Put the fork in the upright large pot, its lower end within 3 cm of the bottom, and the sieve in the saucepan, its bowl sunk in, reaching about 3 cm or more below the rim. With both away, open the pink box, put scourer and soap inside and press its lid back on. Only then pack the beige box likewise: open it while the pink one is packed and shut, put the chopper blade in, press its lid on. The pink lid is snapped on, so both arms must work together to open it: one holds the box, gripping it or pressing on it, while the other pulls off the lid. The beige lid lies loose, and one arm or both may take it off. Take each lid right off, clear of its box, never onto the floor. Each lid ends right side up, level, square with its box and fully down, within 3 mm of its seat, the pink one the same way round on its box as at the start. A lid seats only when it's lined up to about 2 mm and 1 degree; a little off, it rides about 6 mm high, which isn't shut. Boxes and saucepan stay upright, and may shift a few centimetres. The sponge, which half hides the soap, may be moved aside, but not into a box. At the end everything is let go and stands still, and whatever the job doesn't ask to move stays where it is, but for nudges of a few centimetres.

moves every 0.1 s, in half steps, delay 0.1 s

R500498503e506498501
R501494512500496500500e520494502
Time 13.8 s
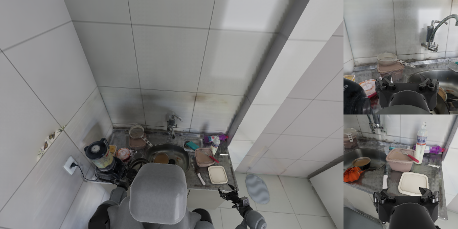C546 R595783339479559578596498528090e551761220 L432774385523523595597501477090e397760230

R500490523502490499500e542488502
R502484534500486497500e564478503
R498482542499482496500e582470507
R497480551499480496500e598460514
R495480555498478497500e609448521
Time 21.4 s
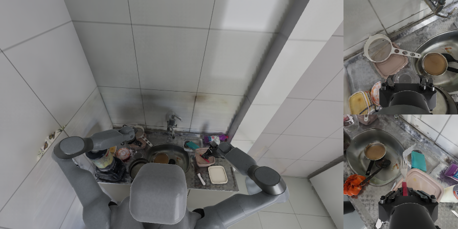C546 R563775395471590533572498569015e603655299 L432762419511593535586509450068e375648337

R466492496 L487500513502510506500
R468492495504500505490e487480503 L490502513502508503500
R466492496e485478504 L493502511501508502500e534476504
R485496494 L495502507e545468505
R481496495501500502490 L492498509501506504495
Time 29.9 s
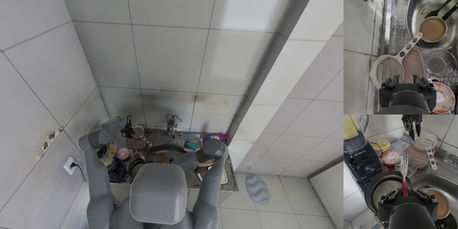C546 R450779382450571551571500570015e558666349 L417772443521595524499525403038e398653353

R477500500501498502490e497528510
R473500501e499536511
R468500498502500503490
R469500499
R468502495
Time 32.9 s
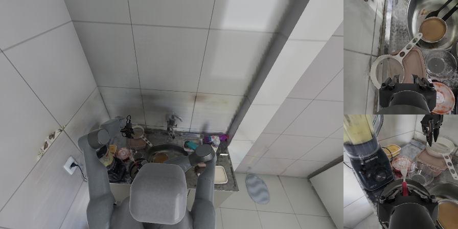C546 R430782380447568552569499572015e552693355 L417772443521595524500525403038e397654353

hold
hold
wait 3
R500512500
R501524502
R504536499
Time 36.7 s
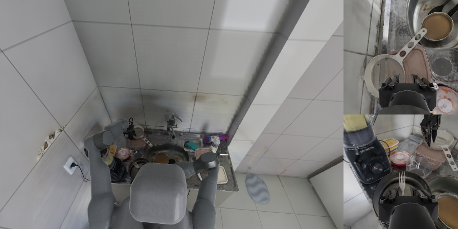C546 R435789379448568551570499572035e561710350 L418784447521595524500524403038e398664358

R510472500 L505506503
R517480502500500500510 L505502503500500500462
R524486504500500500510 L505500503500500500462
R532488508500502500507 L505500503500500500474
R531488506 L506500501500502500494
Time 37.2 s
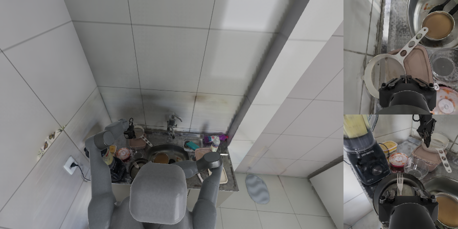C546 R439784379448568551570500571044e565707349 L418785448521595524500524403005e398665358

R531488506499502498500 L504500499
R531488506
R529486508500502497500
R528488506
R525490506500502500510
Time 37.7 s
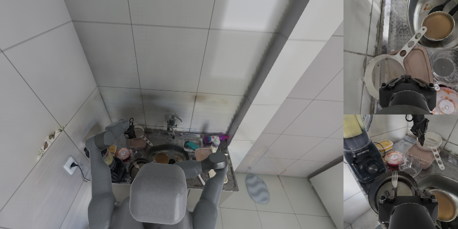C546 R446782380450569551571500570045e572704346 L419785448521595524500524403003e399665358

R528494506499502498510
R532494508499502498507
R532492508
R532494508499502498500
R532496508
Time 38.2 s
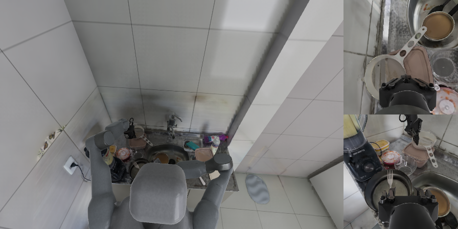C546 R453780381451570551572500569055e577702343 L419785448521595524500524403003e399665358

R532494508500502497500
R532496508
R529496505499502498509 L500494500
R532496505499502498509 L502486499
R533496507499502498506 L503482500
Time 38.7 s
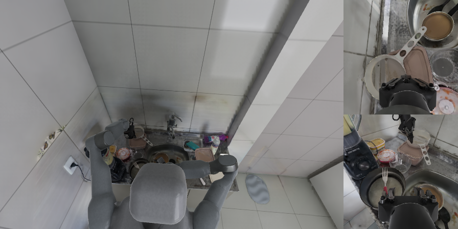C546 R460779383453572551573500568060e583699340 L419785447521595523499524403003e399665358

R533496507500502497500 L502478503e487490493
R533496507500504497500 L501478502e487490493
R532496505 L504478502
R532496505 L501478502
R532496505499502498500e518478484 L500480503
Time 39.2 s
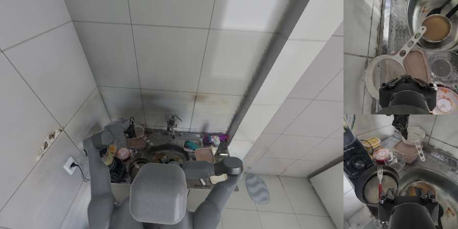C546 R467778384454572552575500566063e588697336 L420781447521595523499524403003e397662357

R532496508498502497509e514476486 L507480499502496499498
R532496508500502497509 L513480497
R533496510500502497507 L519480495500496497498
R533498507 L519480495499496496498
R532496508499502498500 L521480494
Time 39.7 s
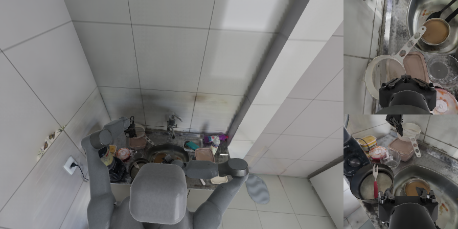C546 R473778385456574551576500565072e592694332 L422778445521595523501523403003e397659356

R533496507e515478483 L521478494500496497498
R533496507499502498500e515474483 L522478493
R532496508 L521480494502496499498
R532498508500502497507 L523488494500496497498
R533498510499502496507 L527492492499494496498
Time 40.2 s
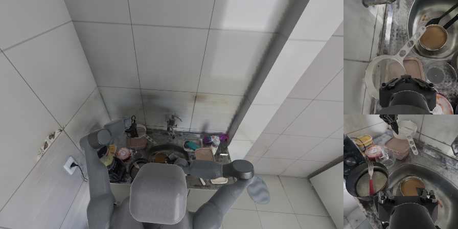C546 R481777387457575551577500564073e596690327 L427773442522595523504522403003e398655354

R533498510499502498505 L527494492499494496498
R531498511499504498500 L528494491
R534500511e509474485 L528496491500496497498
R531498511e507470487 L530494489500494497498e492500496
R536498513499502496500 L528494491499494498498e490500497
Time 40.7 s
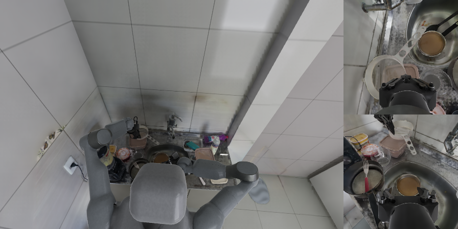C546 R488776388459576551578500563079e599687323 L434773439523595522509521403003e398654353

R534498514 L527494492499494496498
R530498512499502498506 L525496493499494496498
R533500512499502498506 L523496490499494496498
R532500515e506478488 L524494491
R532500515500502497500e503474490 L527494492500496497498
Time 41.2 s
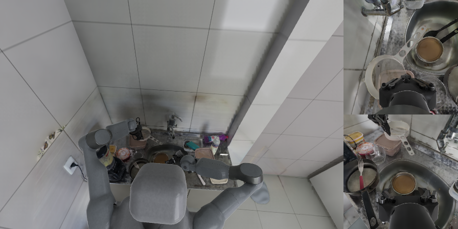C546 R495776391461577550579500562084e602684319 L440773436525594522513519403003e397654353

R535500516 L528496491499494498498
R531500514498502497500 L528496491499494498498
R534502514 L528496491499496496498
R528498513 L525496490499496496498e490502497
R531502514499502496500e499474493 L524498491500494497498
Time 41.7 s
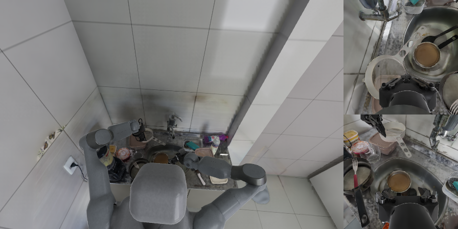C546 R502776394462578549580500561084e603680316 L447773433526594521517517403003e398653353

R532504515e496468498 L524502489500494497498
R529500518 L523506484
R529502518499500498500 L524506486499496498498
R531502516498502497500 L526506487499494498498
R534504517e496478498 L527506486499494498498
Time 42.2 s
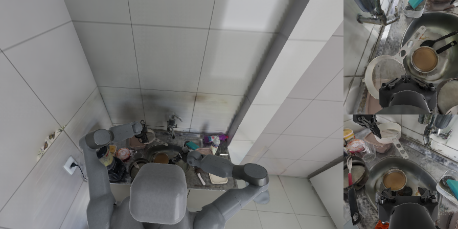C546 R508777397464580549580500560084e603676315 L452774430526594522522516404003e398653353

R530502515e494474499 L524506486499496498498
R528502513498500497500 L523506487500496497498e497506502
R526502517498500497505 L520510487e497508502
R526504517499500496505 L520512484498496497498
R529506518 L519514485
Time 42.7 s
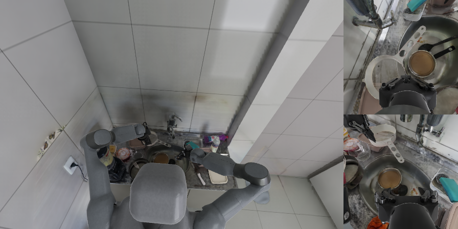C546 R515777401465581548581500559087e603673314 L458776426527594522525515404003e399654353

R526506517498500497500e488474507 L519514488500496500498
R529506518e485470510 L522514485500496500498
R528504519 L522514483499496498498
R528506516499500496500 L520514484
R525506516 L519514485499496498498
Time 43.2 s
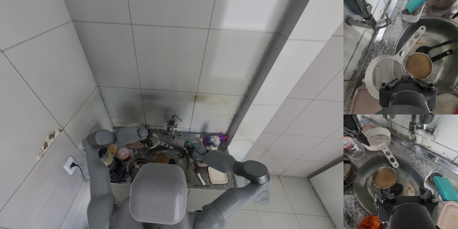C546 R521779405467582547581500559089e601669315 L463780422527594522528514405003e400655354

R524506517498500497500e486478511 L517516486
R526506517e483474514 L516518488500496500498e517500505
R528506519498500494500 L516518485e518500506
R526506520 L516518485
R525506519 L514520486500496500498
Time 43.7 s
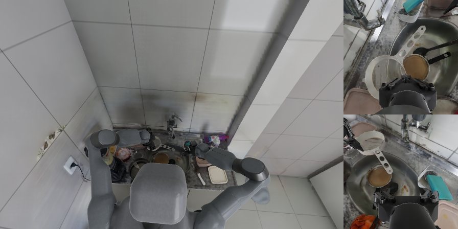C546 R527780409468583545581499558089e599666317 L467784418527594522530514406003e402656356

R526510517498500497500 L516520485
R527512515e482482516 L516520485
R524510514498500497500e478478517 L514518486500496500498
R526508517496500495500 L514518486
R523506520 L516518485
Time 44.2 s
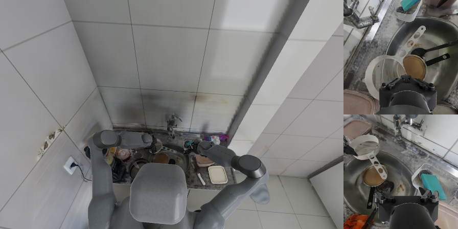C546 R532781413469584544582500558089e596663319 L471789415526594523533514407003e404659357

R525508519498500497500 L516520485500498500498
R527512515 L516520485500496500498
R525510516496500495500e481488518 L516520485
R525510516e478486520 L516520485
R525508519 L514520486500496500498
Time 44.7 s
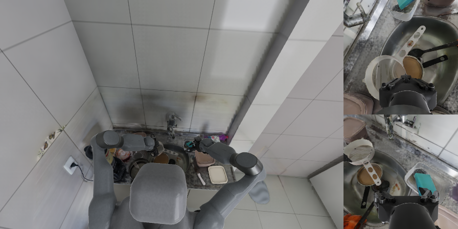C546 R538783418471586542582500557089e593663322 L475794411526594524534514407003e406662359

R526508517498500497500 L513518487
R525510516 L514518486
R525510516496500495500 L514518486500498500498
R525512516e481494518 L516518485
R522510515e479492519 L516518485499496498498
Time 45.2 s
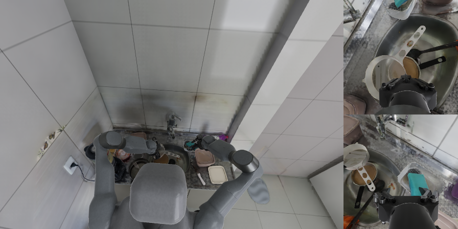C546 R544783423472587541582499557089e591662325 L478799407525594524536514408003e408665361

R523510513 L516516488
R520508512498500497500 L513516490
R519508511 L511514491
R517508509 L511512491500498500498
R516510508498500497500 L511510491
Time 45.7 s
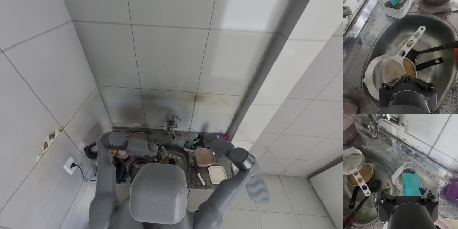C546 R548784426473587540582499557089e588662328 L481803404525594524538513408003e410668362

R515510506e483496514 L511508494502498499498
R508508504e483494514 L505506496e492514503
R510506503 L506506495e494514502
R508502504498498497500 L503506498500496500498
R509504505 L503506498
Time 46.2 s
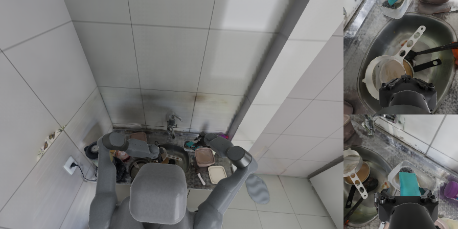C546 R551786428474588540582499557089e585661330 L483805403525594525539514409003e410670363

R509506505 L505506496
R510508503 L505506496
R510508503 L505506496
R510508503 L506506498
R510506503e487498510 L508506497
